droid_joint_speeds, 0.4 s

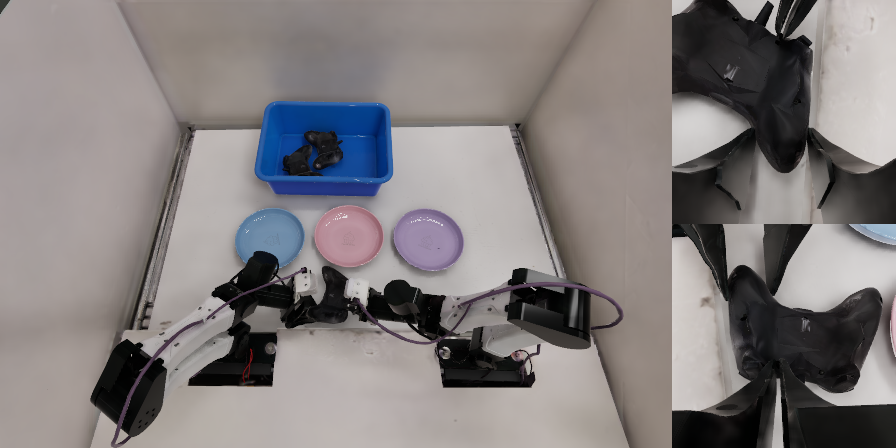R joints 72 81 16 43 -5 -10, 98 30 57, 20 90 -37, 98 -17 12, 3. L joints -30 44 8 -12 49 26, 90 115 37, 1 -88 -48, -97 -12 21, 45. Camera -175 39 967, 49 2 -87, 3 -100 -1

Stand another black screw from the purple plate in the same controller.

[0.00, 0.00, 0.00, 0.00, 0.00, 0.00, 0.84, 0.00, 0.00, 0.00, 0.00, 0.00, 0.00, 0.56]
